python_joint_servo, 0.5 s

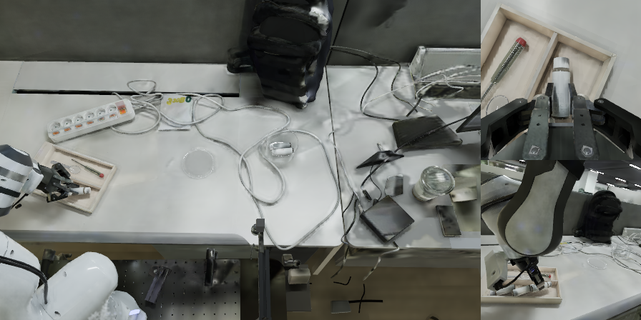R joints 46 25 -10 -136 -30 143 146, 388 194 43, 3 -43 -90, -100 -9 1, 21. Camera -40 -352 1150, 44 -1 -90, 0 -100 1
arm.servo_j([0.795, 0.430, -0.181, -2.365, -0.516, 2.503, 2.554])
arm.gripper.move(0.021)

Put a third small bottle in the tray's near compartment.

arm.servo_j([0.829, 0.452, -0.210, -2.387, -0.534, 2.561, 2.563])
arm.gripper.move(0.012)
